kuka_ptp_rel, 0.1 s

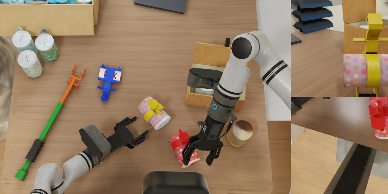R joints 72 84 -129 -56 121 107 30, 206 -83 258, -62 27 -74, 8 -91 -41, 62. L joints -5 -106 130 55 22 35 -39, 351 76 36, 59 -71 -38, -77 -64 0, 52. Camera -6 51 1324, 34 0 -94, 1 -100 0

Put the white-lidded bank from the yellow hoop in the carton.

R: GRIP(62.0)
L: PTP_REL {A1 -1.36, A2 -1.63, A3 -0.59, A4 -2.51, A5 -0.14, A6 0.31, A7 0.60}
L: GRIP(52.5)
